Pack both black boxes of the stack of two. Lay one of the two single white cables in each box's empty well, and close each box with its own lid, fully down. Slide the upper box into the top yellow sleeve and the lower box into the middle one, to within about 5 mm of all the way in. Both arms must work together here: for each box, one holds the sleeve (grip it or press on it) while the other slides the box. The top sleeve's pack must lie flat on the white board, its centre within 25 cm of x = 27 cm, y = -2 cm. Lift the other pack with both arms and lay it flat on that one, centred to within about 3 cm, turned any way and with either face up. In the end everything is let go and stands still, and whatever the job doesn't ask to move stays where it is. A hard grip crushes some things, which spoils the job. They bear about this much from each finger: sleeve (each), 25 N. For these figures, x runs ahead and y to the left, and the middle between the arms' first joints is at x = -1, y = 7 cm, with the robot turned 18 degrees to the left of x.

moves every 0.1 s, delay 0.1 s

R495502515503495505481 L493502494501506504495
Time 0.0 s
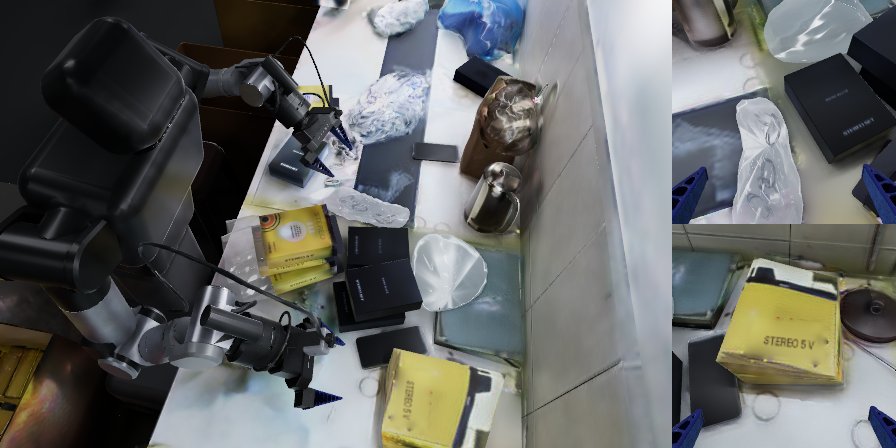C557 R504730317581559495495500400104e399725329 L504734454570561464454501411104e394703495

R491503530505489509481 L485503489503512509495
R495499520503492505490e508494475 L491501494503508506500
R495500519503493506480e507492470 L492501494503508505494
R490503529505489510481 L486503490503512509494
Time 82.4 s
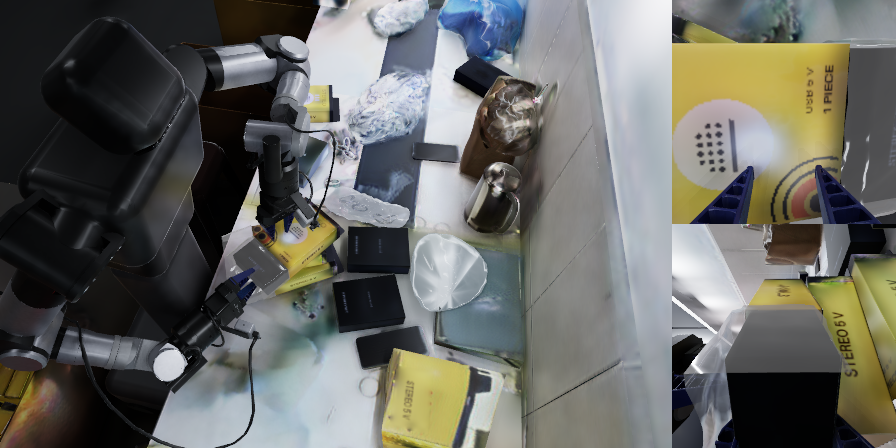C557 R455754386570500571500600499050e355714329 L464746403497597474432479430043e469682484

R506500505
R505500505
R506500505
R506499505
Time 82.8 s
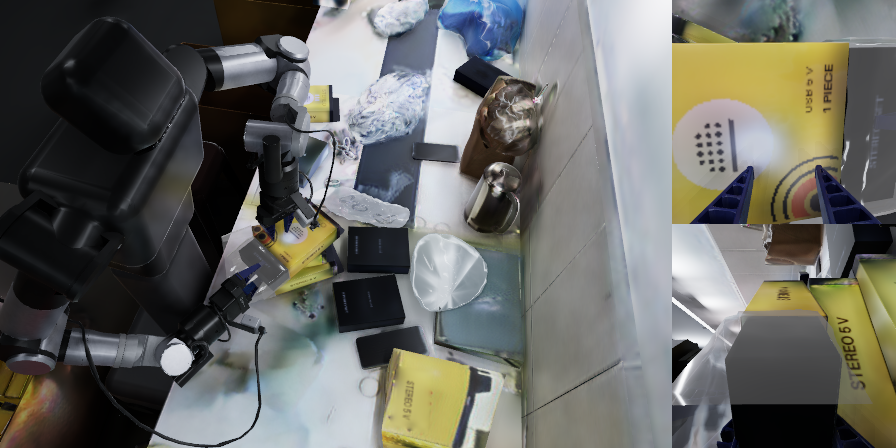C557 R457754388570500572501600499050e358715328 L464746403497597474432479430043e469682484

R505500504
R505500505e505502493
R506500505e506502492
R505499505
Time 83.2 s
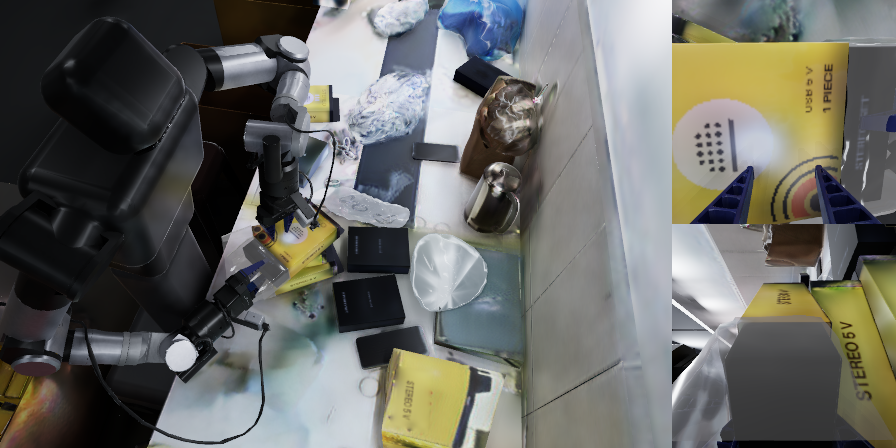C557 R459754390570500571501600499050e359716328 L464746403497597474432479430043e469682484

R503500502
hold
hold
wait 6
R500499500500500500504
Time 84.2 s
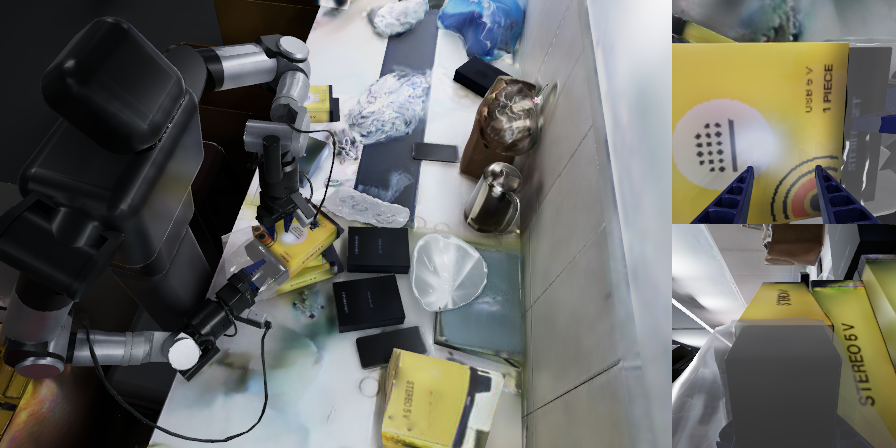C557 R460755391570500572501600499050e360716327 L464746403497597474432479430043e469682484

hold
hold
hold
hold
R500500500500500500515
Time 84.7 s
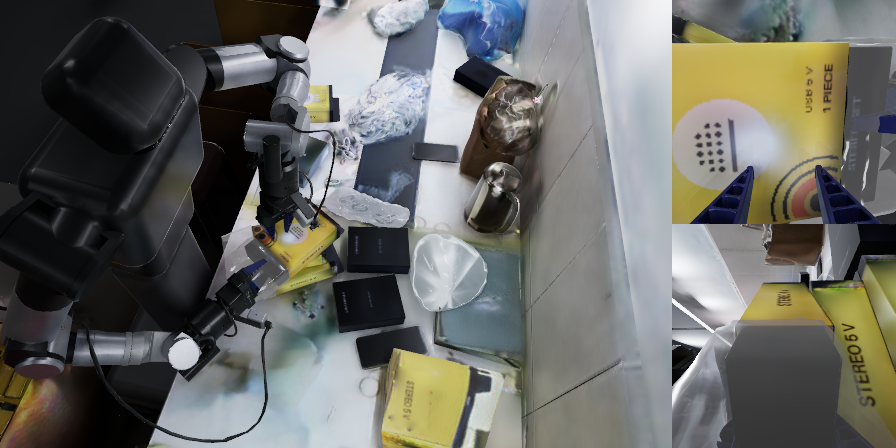C557 R460754391570500572501600499050e360716327 L464746403497597474432479430042e469682484

R500500500500500500515
R500501500500500501510
hold
hold
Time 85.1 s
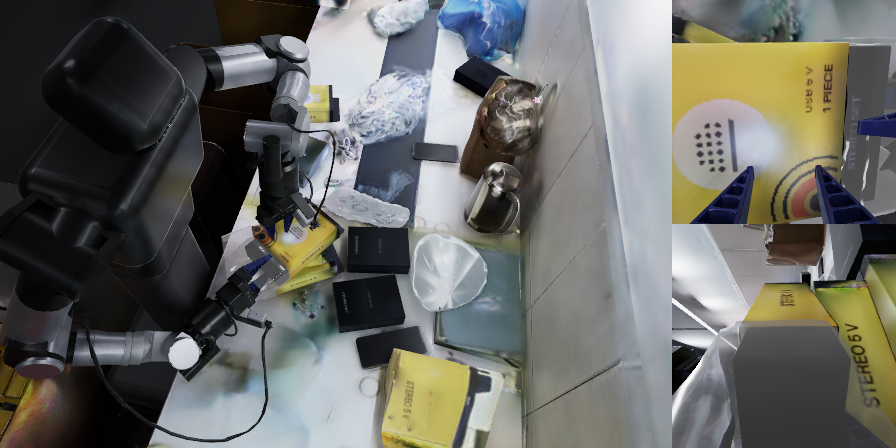C557 R460754391570500572500600500063e359716327 L464746403497597474432479430042e469682484

hold
R493501493
R487501487
R485501484
R486500484
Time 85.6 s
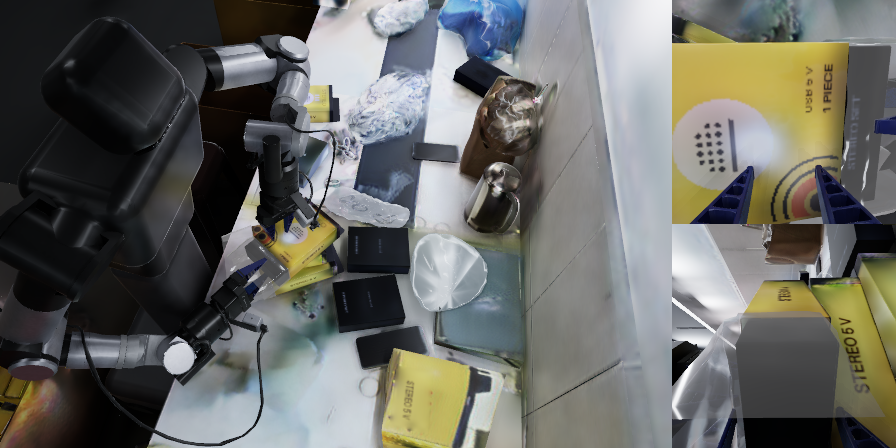C557 R457754388570500572500600499063e358715326 L464746403497597474432479430042e469682484

R491500490500500500480
R496501496500500499480
R499501499501501499467
R499501499501501500477
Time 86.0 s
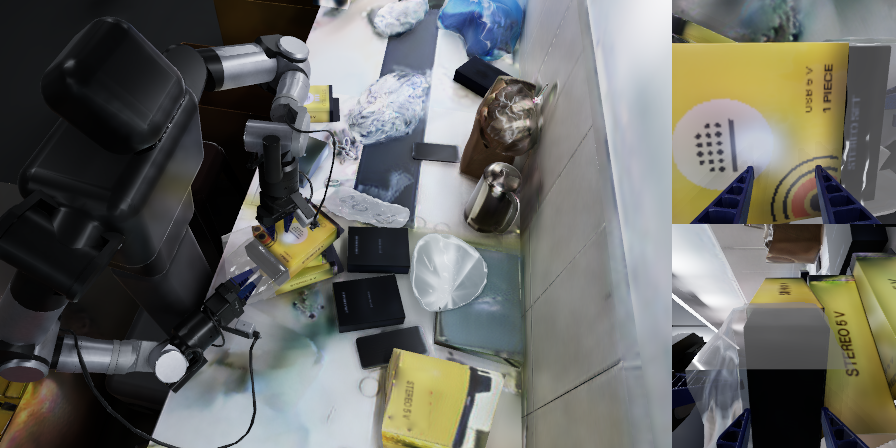C557 R454754385569500572501600499040e356714325 L464746403497597474432479430042e469682484

R505500505500500500483
R511500511500500500493
R513499514501500500491
R511499511501500500494
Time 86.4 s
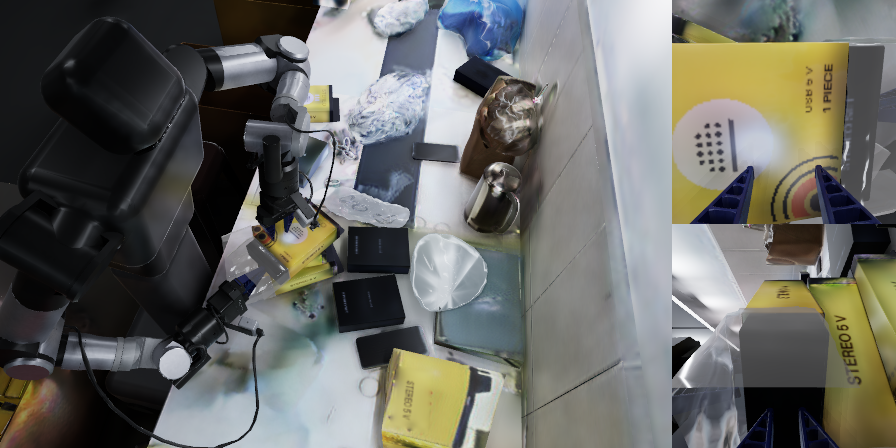C557 R457755388570499572501600500015e358715326 L464746403497597474432479430042e469682484

R509500508
R505500505
R504500505
R505500505e504501495
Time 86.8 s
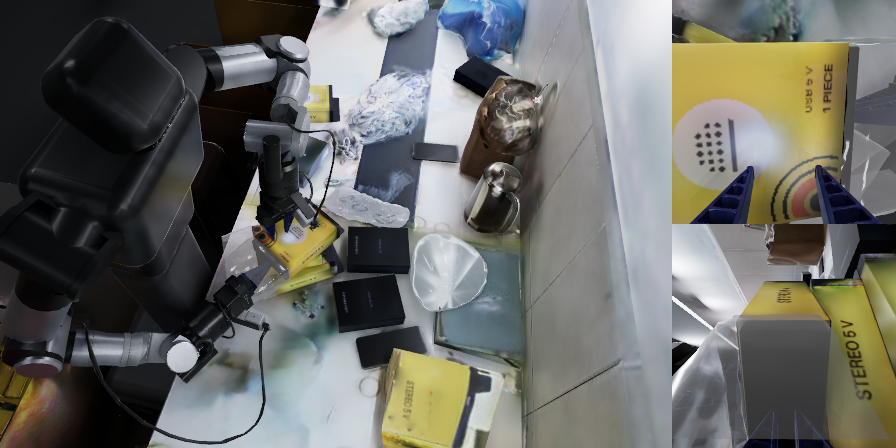C557 R459755390570499572501600500012e360716327 L464746403497597474432479430042e469682484

R506499505e505501494
R503500504
R503500504
R504500504
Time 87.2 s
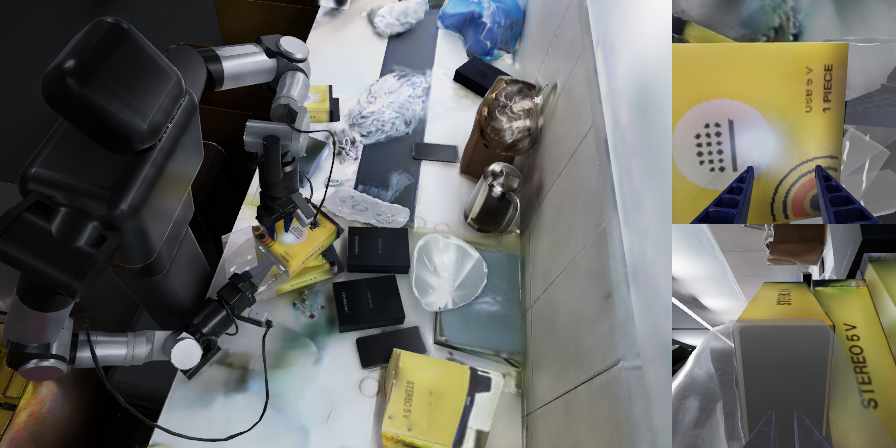C557 R461755392570499572501600500012e361717326 L464746403497597474432479430042e469682484

R505499504
R503499502
hold
hold
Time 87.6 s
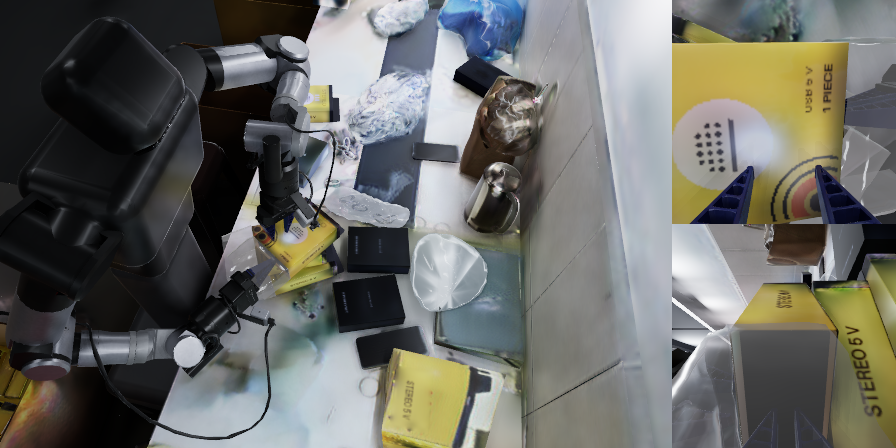C557 R462755393570499572501600500012e361717325 L464746403497597474432479430042e468680485

hold
R493499493 L502487504498500500500
R484499484 L505474507496499500500
R492480486495497501500 L512461514493498498506
R505459495492494501500 L515455520491498498506
R517452504490490499500 L518454523491497498509
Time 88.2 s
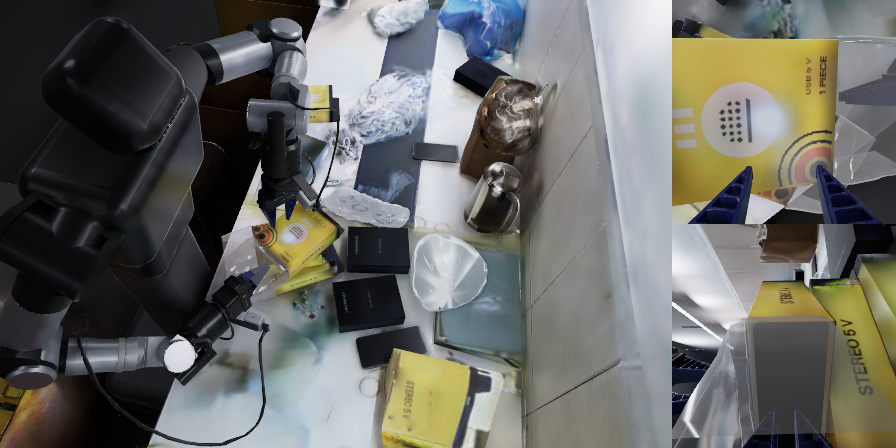C557 R460747388567505574498600494012e363713315 L467732409497594466433473431047e462669495

R521464507487488500500 L518454523491497498506
R524476507486488499495 L514464526490497497508
R522486508487487499495e567485455 L510475528488496497506e438419525
R513494505492491499500e540491479 L504489520494497499500e460452512
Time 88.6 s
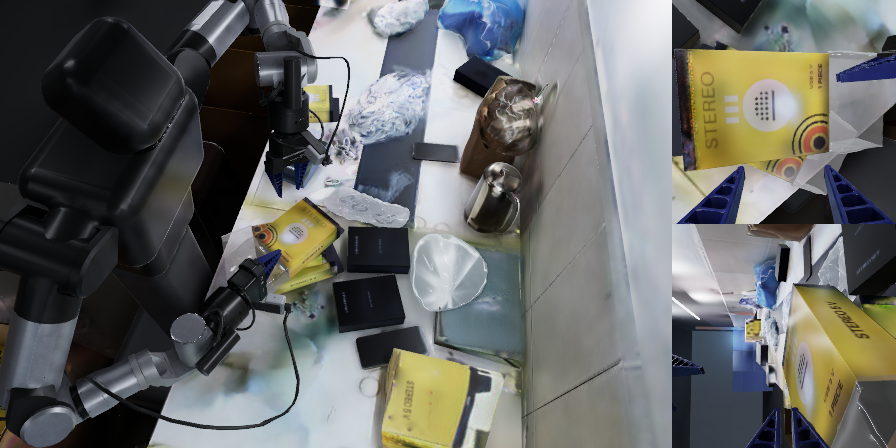C557 R469738391554521582498597476005e380707294 L471717418499587451432464436057e447649507

R512496504493493499500 L500511514498495499500e480513512
R511502504491493501500 L491526504497498499500e488552518
R517499503490492500500 L484536502496499499500e487566521
R515501504490491501500 L480542502496499500500e484572522
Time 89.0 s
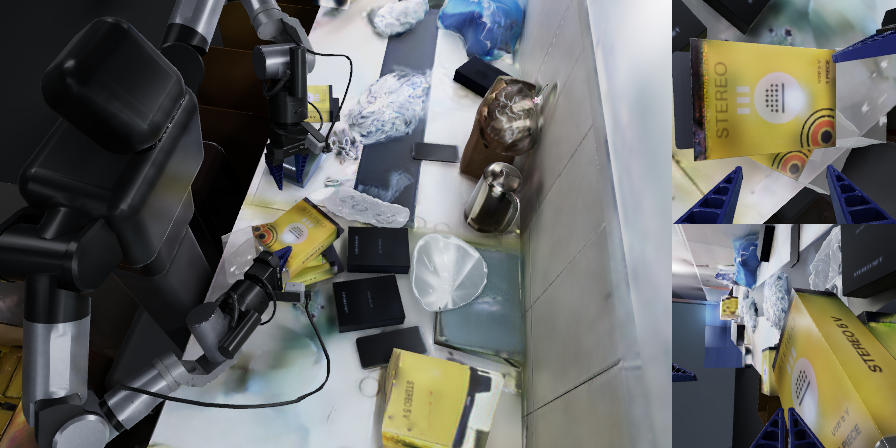C557 R474738392547529584501594467005e395703288 L471721422502587450435463433057e439635508

R517500503490492500500 L478546501496499500500e481579523
R517500502490492500500 L476548501496500500500e477585523
R517502503491492501500 L473540501497500503500e470590524
R516503503492493501500e531497509 L485534500e463595524
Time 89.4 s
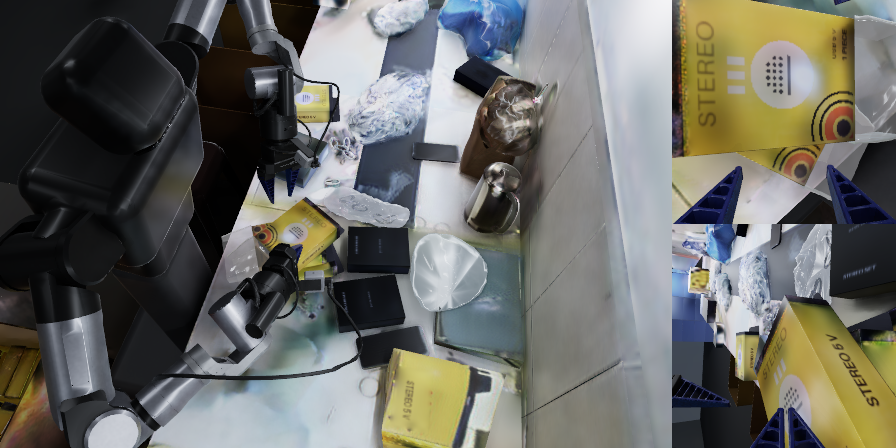C557 R480738393536541584505589454005e410700288 L465736423503585447435462434057e440639508

R513503502493494501500 L483535500e457599524
R512502501494495501500 L485532500497499501500e450598524
R507500500496497500500 L490524501497498500500e448589522
R506505501496497500495 L497515504498496499500e449575519
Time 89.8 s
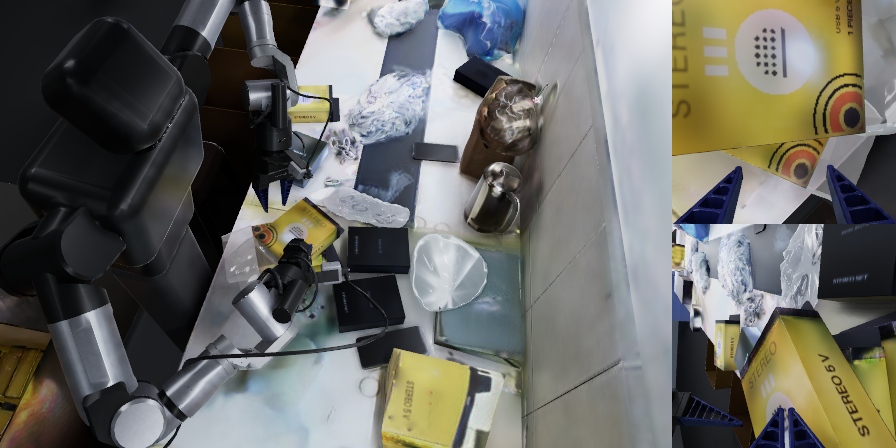C557 R485739394529550582508584446005e421698291 L458745421499583445433459439057e438651511

R506509501496496501495 L506508509499493498500e454552513
R508508501496496501500 L509504512501493499500e470524507
R506507501496497501500 L504501506
R505505501497498500500 L502499500
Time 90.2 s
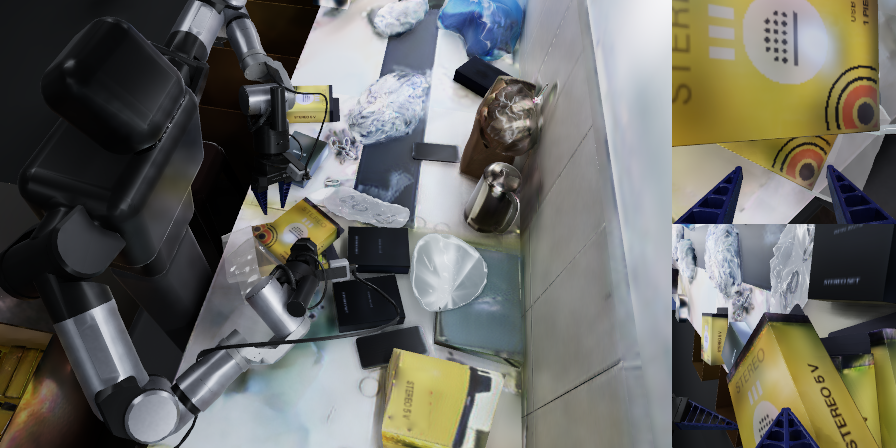C557 R488742395524555580510581442000e426697294 L459747423503583445436459435057e429665514

R504505500498498500500 L502499499
R503505500498498500500 L501499500
R503504501498498501500
R503504501498498500500
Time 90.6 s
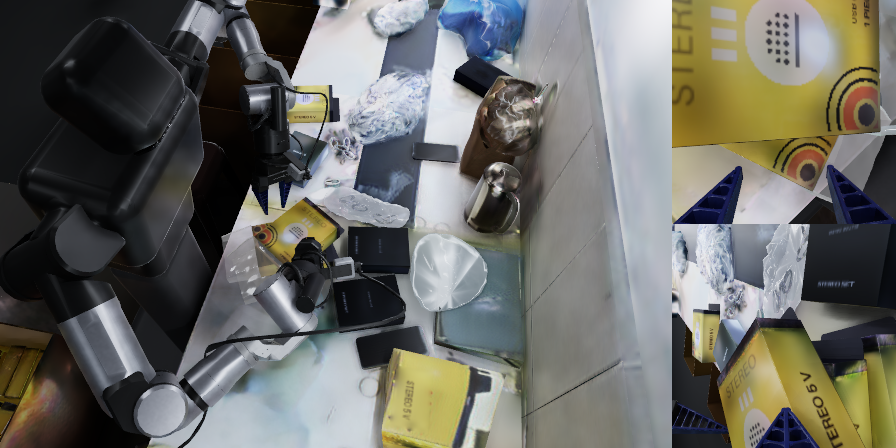C557 R489743395522557579511579440000e428697295 L459747423503583445436459435057e429665514

R503504500498499500500
R501503499
hold
hold
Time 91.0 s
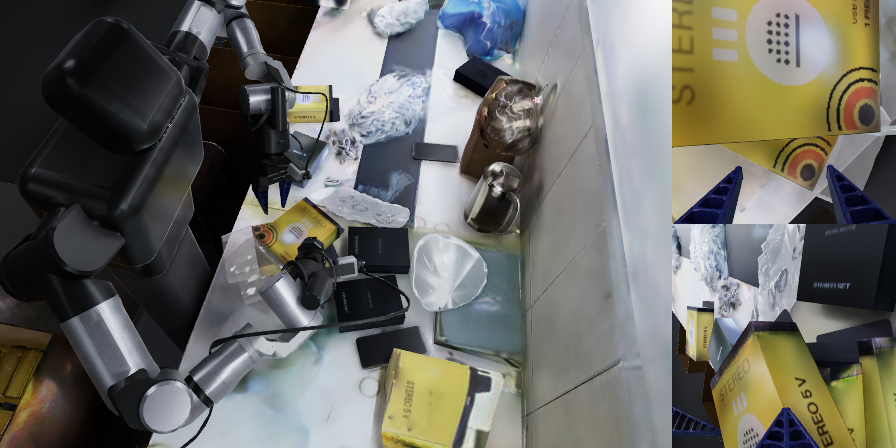C557 R490745395521558578512578439000e430697296 L459747423503583445436459435057e429665514

hold
R499509501 L502507498
R498516501 L503513497
R497518501 L503514497
R498512500 L502510498
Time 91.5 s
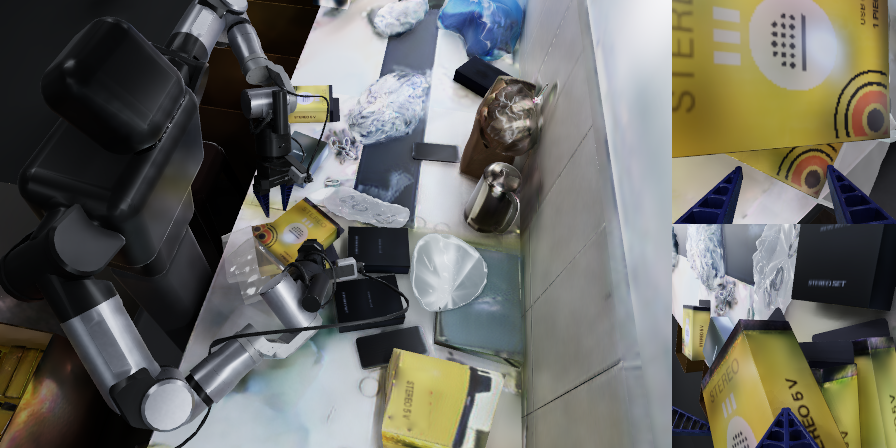C557 R490748396521558578512578439000e429698297 L460750422503583444436459435057e429669514

R497509501 L502507497
R497509502 L503505497
R496509502 L503503497
R497507502500500501500 L503503498
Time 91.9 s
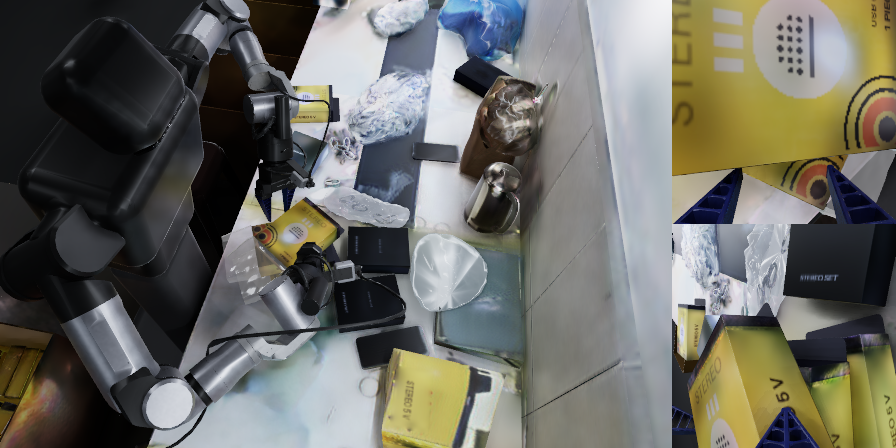C557 R489752396521559578512578439000e429700298 L461753421503583444436459435057e430673513

R497506502 L502503498
R498503501 L501502499
R497502501 L502502498
R497501503 L503501498
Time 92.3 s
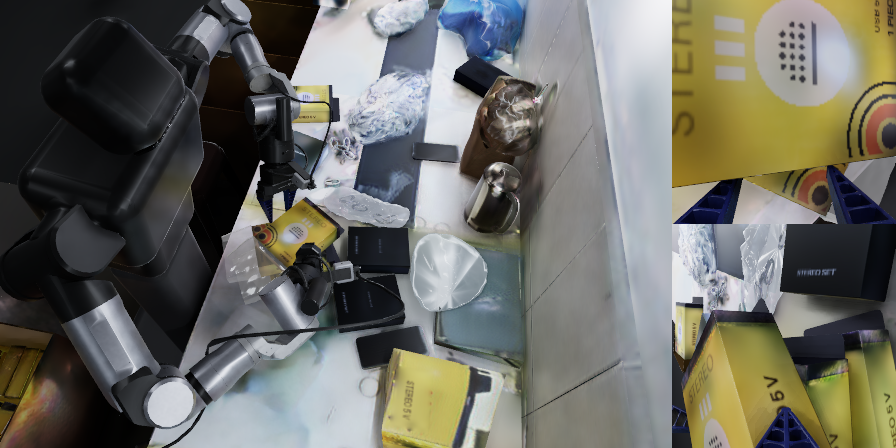C557 R488753397520559578511578438000e428701299 L462753420503583445436459435057e430675512

R496501503 L503501497
R497500502 L502501498
R497500501
R497501501
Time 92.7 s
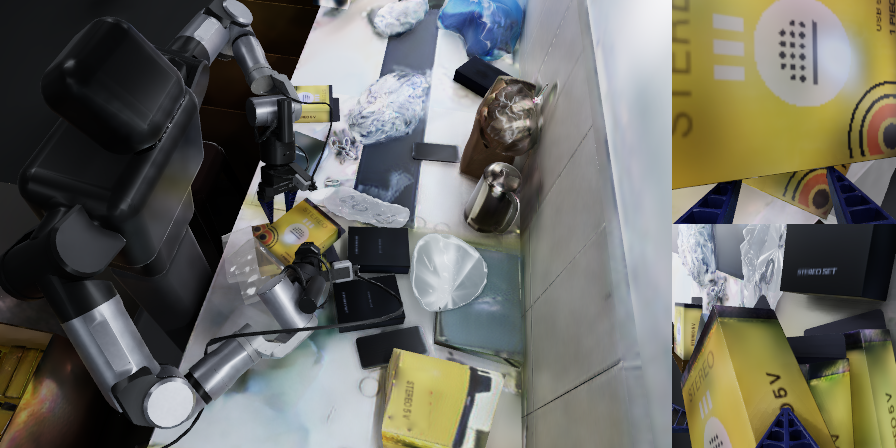C557 R488754397521559578512578438000e428701299 L462753420503583445436459435057e431676512

R498501501
R498501501
R498501501
R498500501
R498500501
R498500501
R498500501
R498500501
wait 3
R498500501
R498500502 L502499499
R498492502 L502491499
R498484502 L502483499
R499487502 L503486499
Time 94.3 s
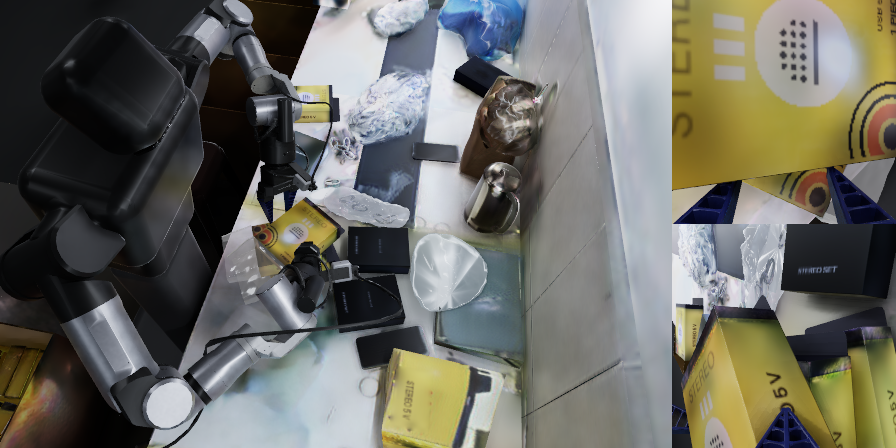C557 R487752397521559578510578438000e428700298 L462752420502584445437459435057e431675512

R499494502 L503495499
R498498502 L502498499
R498498502 L502498499
R498498501 L502498499
R499498501 L502498499
R499498501 L503498499
R499498502 L503498499
R499498502 L503498499
R499498501 L503498499
R499498501 L503498499
R499498501 L503498499
R499498502 L503498499
R499498487500502500500 L504498485500503499500
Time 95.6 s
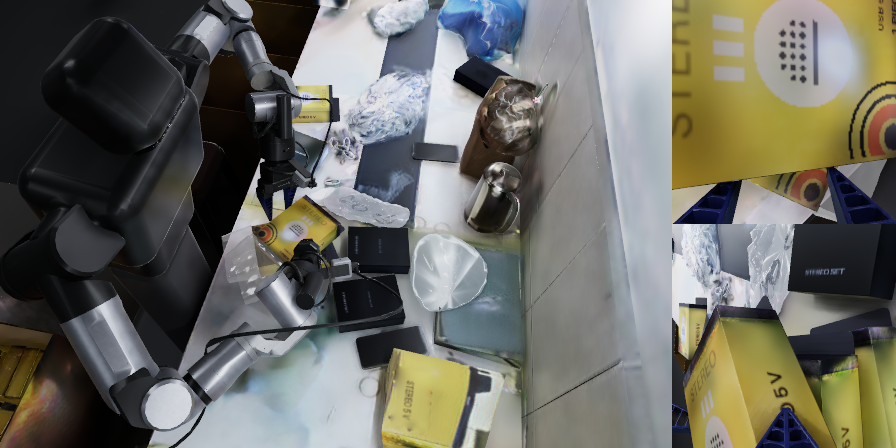C557 R487750397521559578511578438000e427699296 L462750420502584445436459435058e433675511

R498498471500504500500 L506498472500505499500
R499499478500503500500 L506497478499503499500
R499498480501503500500 L505498479499503499500
R498497473501504500500 L505499472499505499500
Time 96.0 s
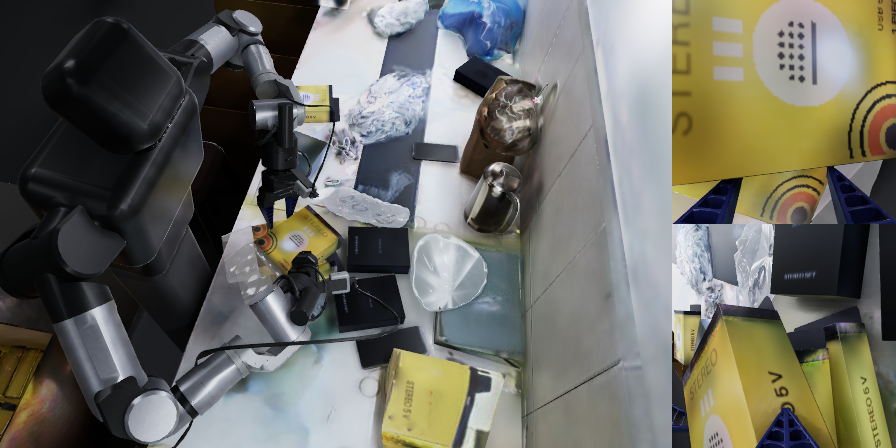C557 R487750389524559577508578437000e423698292 L463750412499584446433459438058e438682508

R499499479500503500500 L505497478499504499500
R499498480501503500500 L505498479499503499500
R498497473501504500500 L505499471499504499500
R499499479500503500500 L505498478499503499500
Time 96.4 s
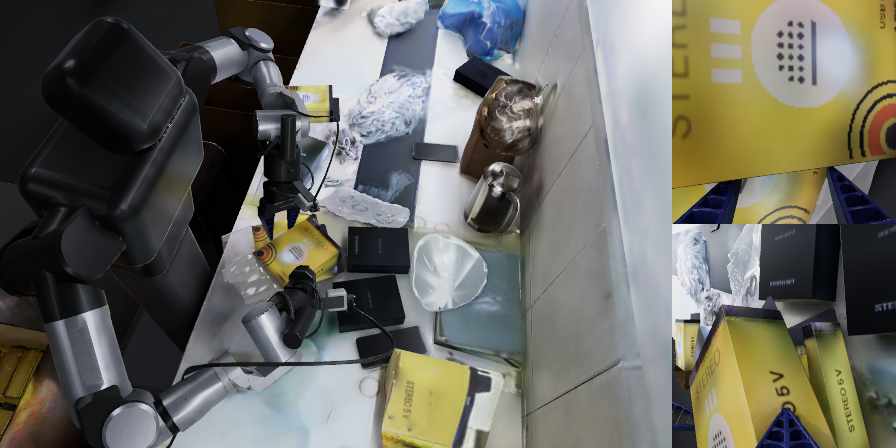C557 R487750376529559575504578437000e417696287 L464750401496584445429459442058e445690499

R499499481500503500500e485500494 L505499479499504499500
R498500473501504500500e480499493 L504501472499505499500
R498501479501503500500 L504499478499503499500
R498503479500503501500 L504501478499503499500
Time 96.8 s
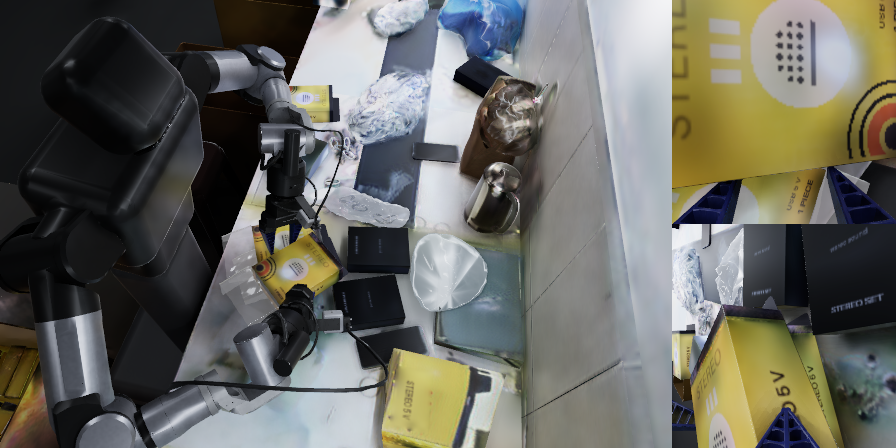C557 R487751368532559574502578437000e411694284 L465751394494584446427459446058e451696492

R498504472500504500500 L505504471499504500500
R498503480500503500500 L505501479499503499500
R499505480500503501500 L505503479499503499500
R499506473501504500500 L505507472500504499500
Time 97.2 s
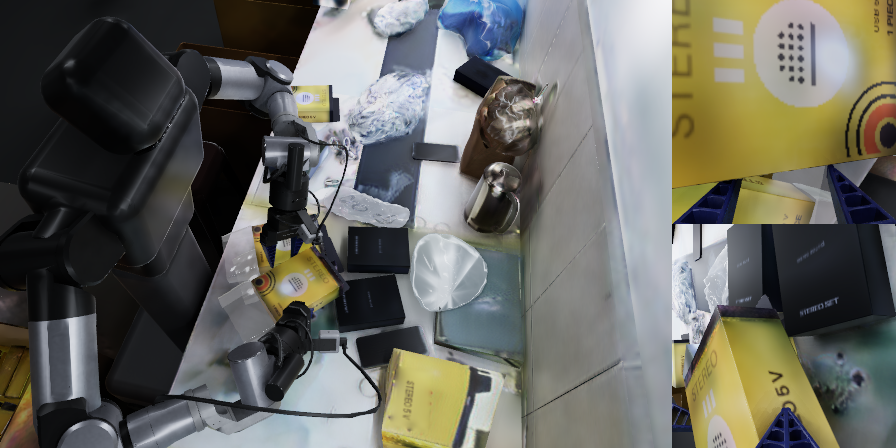C557 R486752359536559572499578437000e406693282 L466752386491584446425459449058e456700483

R497511466500505501500 L506509466499505499500
R497513467500505501500 L506510467499505499500
R498514467500504500500 L506512467499504499500
R498515467500504501500 L505512467499504499500e504511467
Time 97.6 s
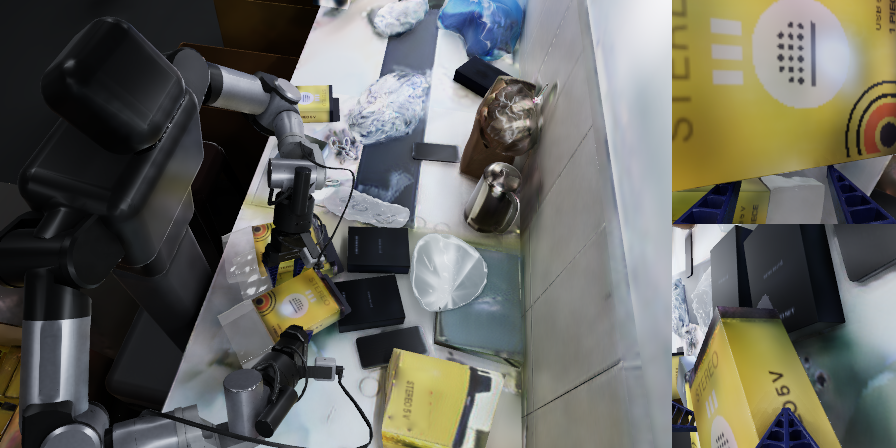C557 R486758344541559570494578438000e400693281 L468758372487584447421459455058e461704469

R498515468500505501500 L505513468499504500500e503509467
R498515469501505501500e491510506 L505514468499504500500
R498516469501504501500e493511507 L505514468499504500500
R498516469500504500500 L505514468499504500500
